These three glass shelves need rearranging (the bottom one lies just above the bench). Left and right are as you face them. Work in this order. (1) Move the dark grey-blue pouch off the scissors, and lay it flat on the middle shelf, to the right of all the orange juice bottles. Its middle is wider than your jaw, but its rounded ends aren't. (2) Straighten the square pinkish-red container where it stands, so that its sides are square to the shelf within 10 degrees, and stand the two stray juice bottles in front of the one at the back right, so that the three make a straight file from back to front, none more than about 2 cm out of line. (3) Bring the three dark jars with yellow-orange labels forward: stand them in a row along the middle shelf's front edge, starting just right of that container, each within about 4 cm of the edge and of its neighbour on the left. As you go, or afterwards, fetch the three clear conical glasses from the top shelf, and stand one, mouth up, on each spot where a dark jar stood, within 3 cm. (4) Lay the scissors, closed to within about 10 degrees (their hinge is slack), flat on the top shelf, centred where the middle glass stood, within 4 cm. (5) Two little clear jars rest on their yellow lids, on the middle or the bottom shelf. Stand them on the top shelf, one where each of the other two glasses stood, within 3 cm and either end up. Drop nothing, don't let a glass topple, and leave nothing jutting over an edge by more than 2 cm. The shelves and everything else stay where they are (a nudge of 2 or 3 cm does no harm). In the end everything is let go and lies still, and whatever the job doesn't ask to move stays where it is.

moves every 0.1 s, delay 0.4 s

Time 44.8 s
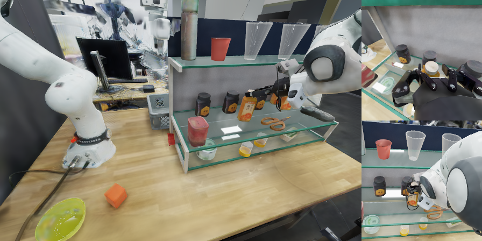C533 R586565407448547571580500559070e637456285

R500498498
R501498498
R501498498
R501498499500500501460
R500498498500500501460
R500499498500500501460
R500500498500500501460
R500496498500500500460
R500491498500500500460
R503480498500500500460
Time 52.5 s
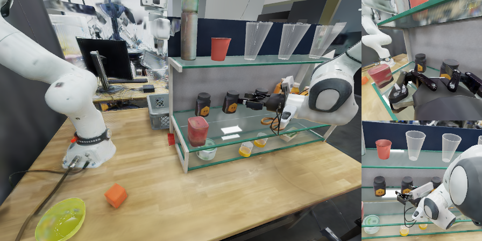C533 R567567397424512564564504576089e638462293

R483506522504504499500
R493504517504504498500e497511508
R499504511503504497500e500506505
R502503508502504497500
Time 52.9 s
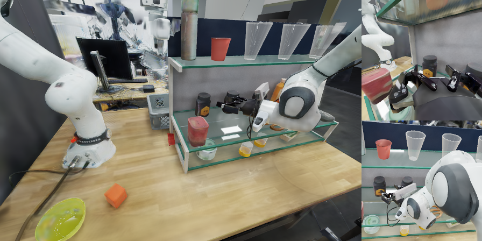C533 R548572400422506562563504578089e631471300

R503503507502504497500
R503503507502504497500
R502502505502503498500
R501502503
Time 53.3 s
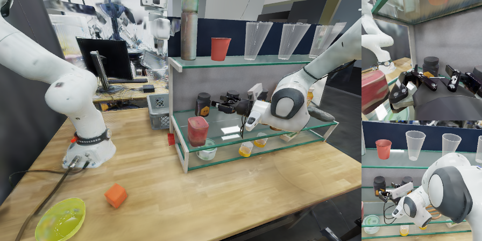C533 R544573403422504562563503578089e630474303

R501502502
hold
hold
hold
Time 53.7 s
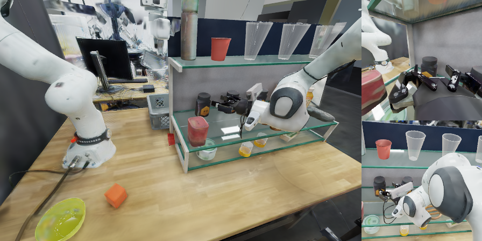C533 R544573405424505565565500576089e630475303

hold
hold
R496499503
R492500506
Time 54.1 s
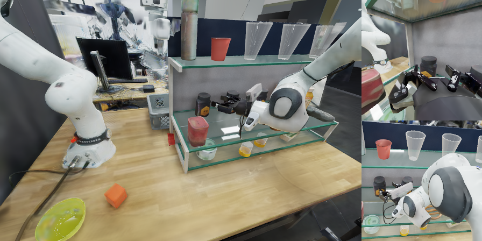C533 R545574405424505565565500576089e630475304

R481501515
R472502523
R465504528
R461505530
R467506526e489529515
R473507522e493526513
R484506515
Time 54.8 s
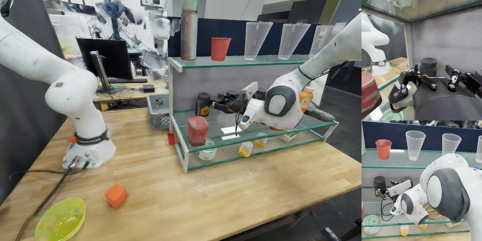C533 R540573409424505565565499576089e629478305

R492505510
R497503505
R499502502
hold
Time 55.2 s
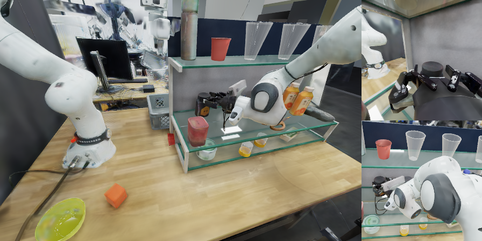C533 R531573416424505565565500576089e625484308

R498501499
R498501499
R498501499
R499501499
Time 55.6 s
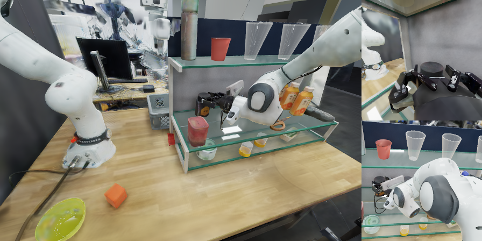C533 R530574418425504566566501575089e625487309

hold
hold
hold
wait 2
R500500500499500500460
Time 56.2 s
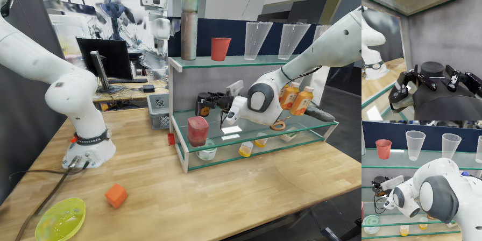C533 R530575418424505565565500576089e625487310

R500500500499500500460
R500500500499500500460
R499499500499500500460
R501496497499500500460
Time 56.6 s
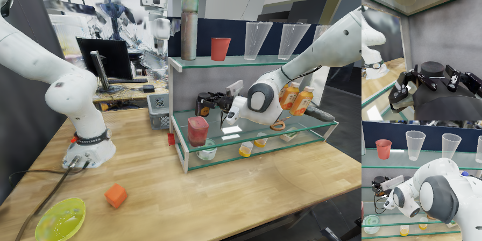C533 R530575418424505565565499576087e625487310

R501493495499500500460e509493500
R504486487499500500460e513484495
R507478479
R515474462501498500490
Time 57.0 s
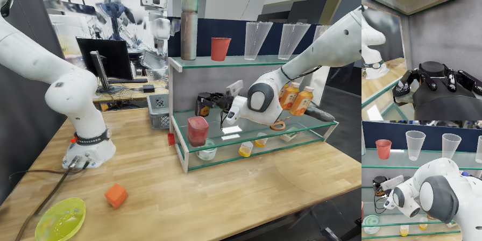C533 R530575418424505565565499576067e625487310

R522470447502497500490
R532469430503496500490
R540469419503495501490
R546471415504494501490
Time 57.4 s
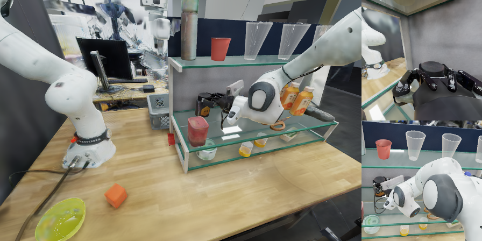C533 R531575416424507565565501576067e627485309

R550472415504494501490
R542472424504495501490
R533472432504496502490
R511470441505497502490e511467465
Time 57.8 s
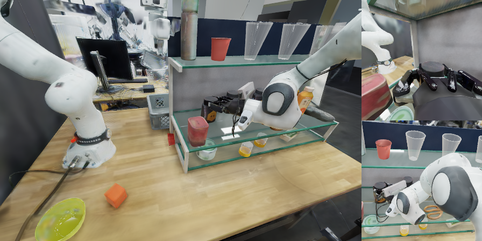C533 R537573400422508562562502578067e632475304

R493470447505497502490
R481474458506498503490
R478480468505499503490
R485491482505501503490
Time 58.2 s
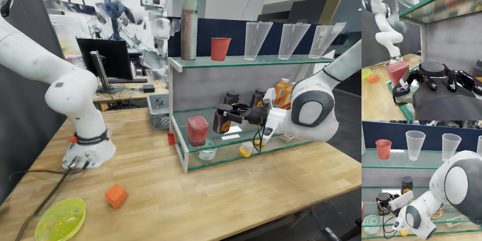C533 R547573380419510558558503581067e637465296

R492501491505502503490
R499504499505503503490
R502505503505503503490
R503499506505504503490
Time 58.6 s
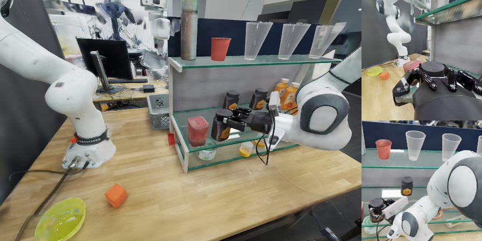C533 R541572366416510553553503585067e637462293

R503499506503503501490
R504499506503503501490
R504499506502503501490
R504499506502503501490
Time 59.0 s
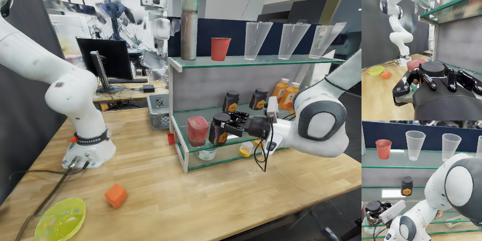C533 R539574364415507552553502585067e636464295

R504499506502503501490
R504499506502503501490
R503499505502503500490
R502499503
R502499502
R501499500
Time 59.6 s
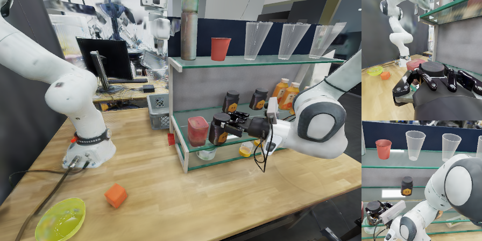C533 R539574364415506553553502585067e636464296

hold
hold
hold
hold
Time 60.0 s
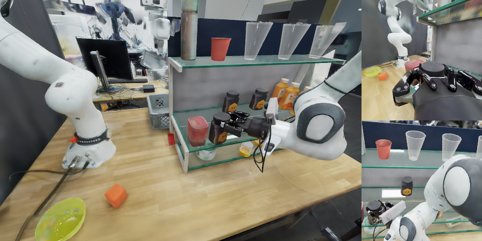C533 R540574365417505555555500584067e636465296

hold
R500499499500500500522
R500499499500500500522
R504498496500500500522
R508497493500499500516
R518495486500499500506
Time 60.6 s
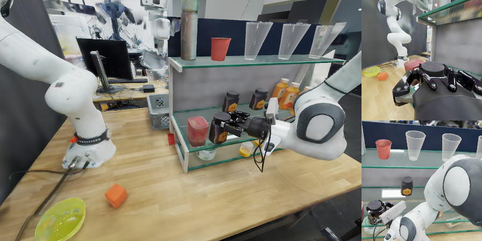C533 R540574366417505555555500583067e636465296

R527493479
R538488473499500500500
R546484470
R555474479499501500500e521467460
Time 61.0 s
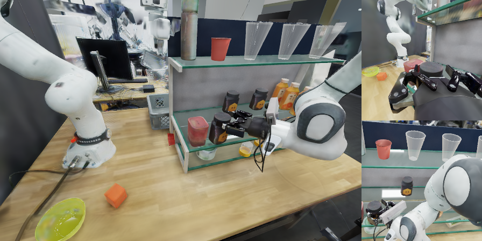C533 R541574366417505556556500583089e636464295

R561465489498502500500
R565455503497504500500
R566448513497505500500
R566447519496507499500
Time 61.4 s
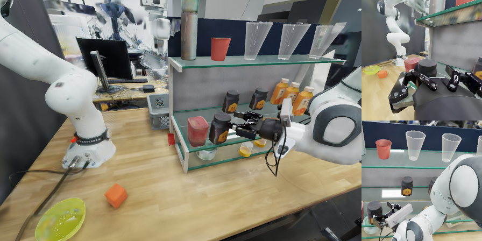C533 R551573362419506558558499581089e639460290

R565447522495508498500
R563448525495509498500
R562449526495509497500
R561451529494510497500
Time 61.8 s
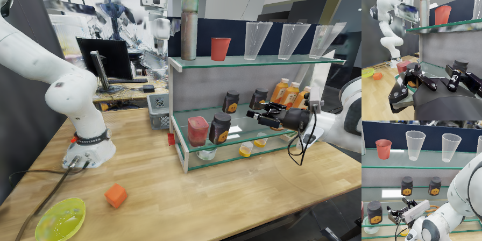C533 R568563366423506564564499577089e644452280

R560452533494510497500
R558453537494510498500
R558454541495511498500
R558456543495511498500
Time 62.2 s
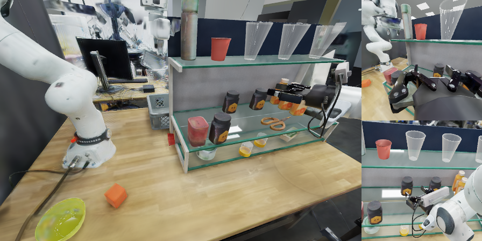C533 R588547377432508573573499568089e646445262

R557457545494510497500
R555459546494509497500
R554461548495508498500
R545468546495506498500
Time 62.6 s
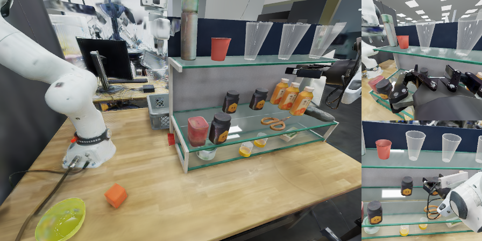C533 R609529390444512582583500556089e646443251

R537476545495505499500
R522490542495503499500
R511500539496502499500
R504508529496500499500
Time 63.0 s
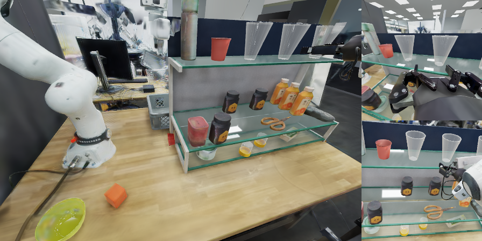C533 R626514402454515588588499547089e647443250

R502512520496500499500
R500512513496499499500
R500510508496499499500
R499509506497499499500
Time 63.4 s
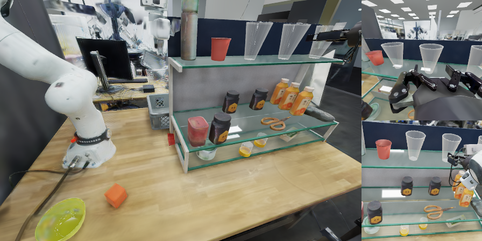C533 R633506411458516589591499543089e648443253

R499509505497499499500
R499508505497499499500
R501506504
R502503503
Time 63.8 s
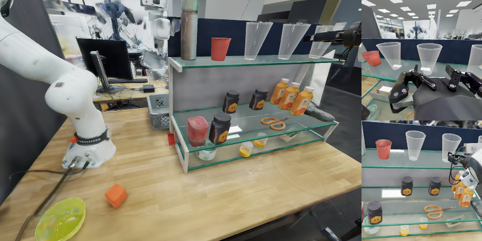C533 R634507414459516590591500542089e649444257

R502500502
hold
hold
hold
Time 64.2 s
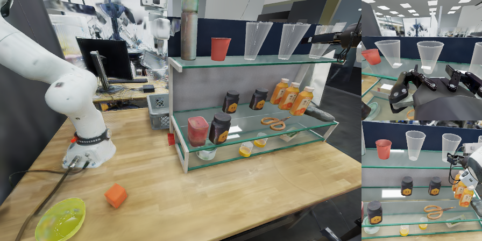C533 R633509416458519589590500543089e649444259

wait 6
R498501503
R495502507
R488505520
R482508533
R479511543
R479514548
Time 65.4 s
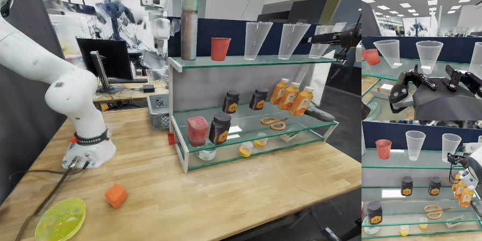C533 R634509416458519589590500543089e649444259

R483514543
R487512537
R493508526
R496505517
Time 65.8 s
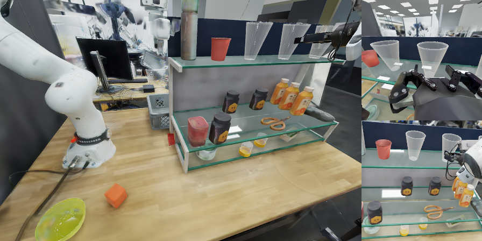C533 R629510422457520588590501544089e650446265

R498503510
R498502507
R498502505
R498502505
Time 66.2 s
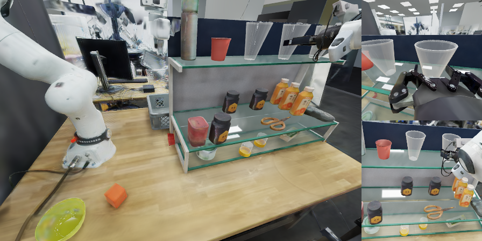C533 R625513431456520588590501544089e651449274

R498503504
R499503503
R501502502
R502500501
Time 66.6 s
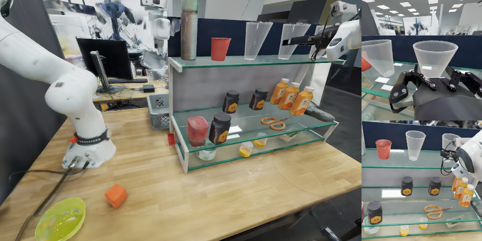C533 R625512432457520588590501543089e652449275

R502499500
hold
hold
hold
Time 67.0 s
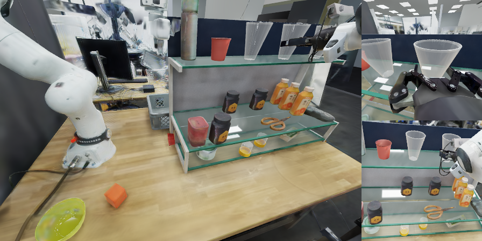C533 R624513433458519589590500543089e651450276

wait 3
R500499499500500500460
R500499499500500500460
R500500499500500500460
R500500499500500500460
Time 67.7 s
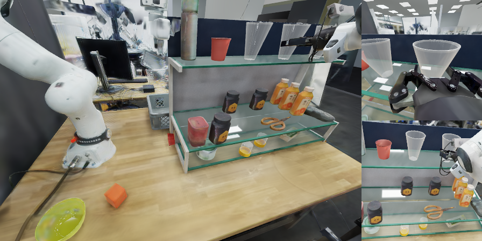C533 R625513433458519589590500543089e651450277

R501498495500500500460
R503497490500500500460
R506493478500500500460
R509489466
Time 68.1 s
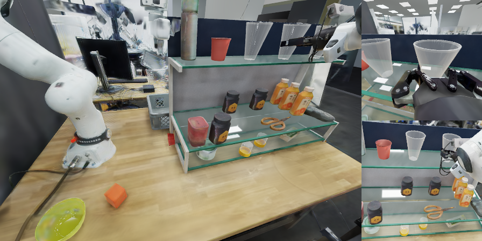C533 R625513433458519589590500543073e651450277

R508483447500498500490
R505477432501497501490
R496476424501495502490
R487478420501494502490
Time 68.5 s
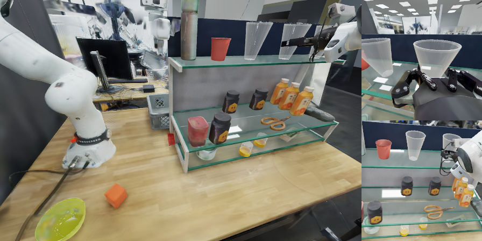C533 R626513432458520589591500543073e651449274

R478493423501493501490
R472509428500492501490
R467534436500491501490
R465552444500491502490
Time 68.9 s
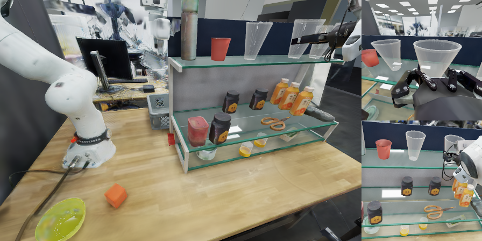C533 R627509418458520589590499543073e649445261

R467568454501490502490
R469576463502490501490
R470580473502490501490
R469583481502490501490
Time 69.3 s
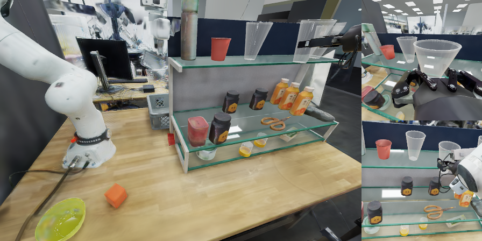C533 R620511401454521586588499547073e645443247

R462582490502490501490
R456581496502490501490
R444574506502490502490
R434567514501490502490
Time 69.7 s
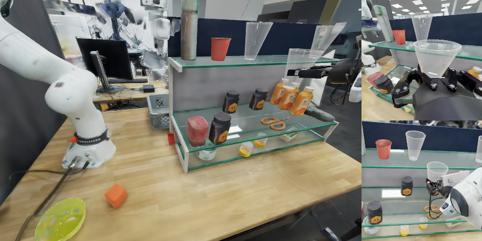C533 R610537387445521581583500556073e646443252

R423554526501490502490
R416543534501490503490
R411530542502490503490
R410523546501491502490e476548556
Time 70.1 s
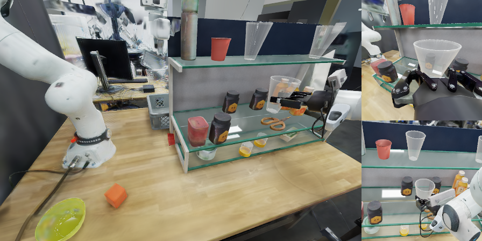C533 R598561383438521575577499564073e648448272

R410514549501492501490e472547547
R410508551500493501490
R413506551500494501490
R417506551500494501490
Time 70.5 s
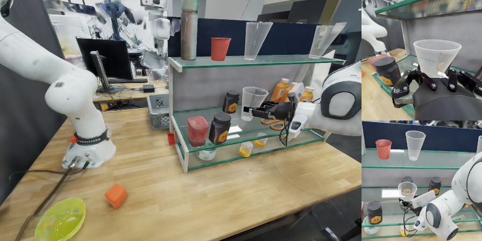C533 R575574390430520568570500572073e646460292

R429511545499496502490
R439514540499496502490
R457520531499497502490
R471523524499498502490
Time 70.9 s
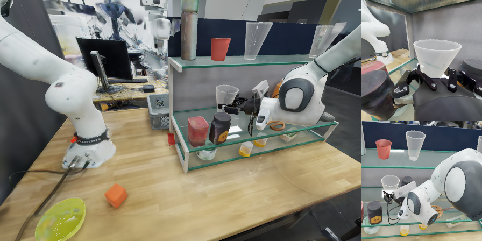C533 R552576401425520563564499577073e638470302

R485523517
R492520512
R495512509
R495504506
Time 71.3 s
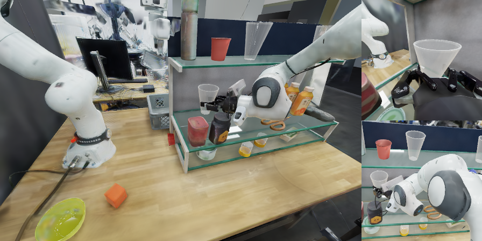C533 R532580411423520561561498579073e629483309

R495499504
R496499503
R496499502
R496499502
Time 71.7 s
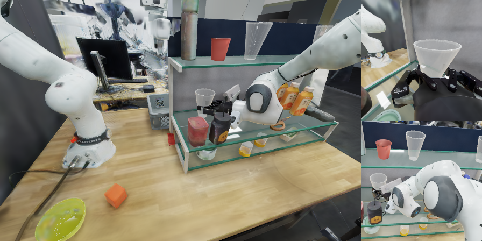C533 R530586414423520561562500578073e627490312

R496499501
R497499501
R498499500
hold
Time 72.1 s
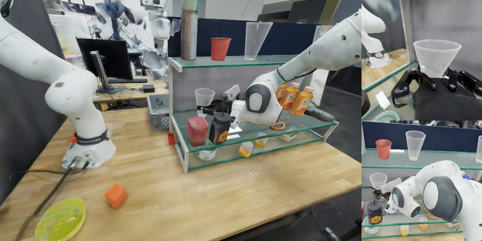C533 R530586414423519561562499579073e627491312

hold
hold
hold
R500499500500500500516
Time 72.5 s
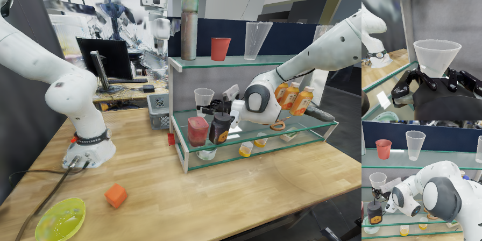C533 R529586415422519560561499580073e627491313

R500499500500500500516
R505498497500500500516
R509497493500499500510
R519494484
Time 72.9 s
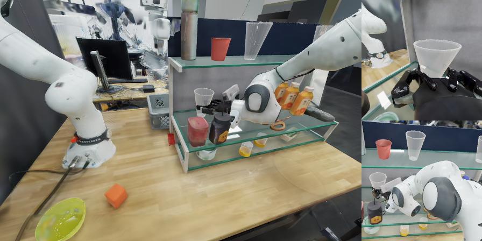C533 R529586415422519560561500580073e627491313

R530490477
R543481469
R552473463500501501500
R561458465501502502500
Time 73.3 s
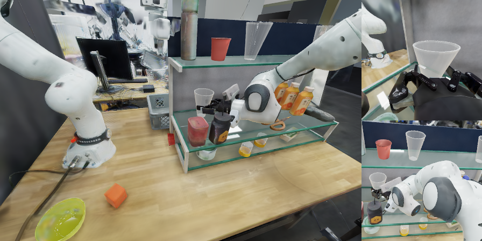C533 R529585415422519559560500580089e628491312

R567445468502503502500
R570433476503504503500
R571427482503504504500
R568432485503504504500
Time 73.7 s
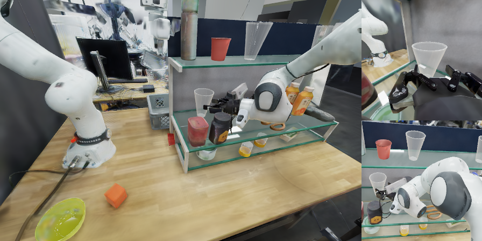C533 R538582411422519560561500579089e633483310

R565441486503504504500
R557462486503503503500
R550479487502503503500
R542504489502502503500
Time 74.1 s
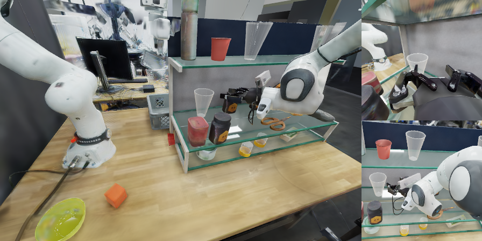C533 R557564410425515564565500576089e641468300

R536522491502502503500
R534541495502502503500
R534554499503503503500
R528556505504503502500
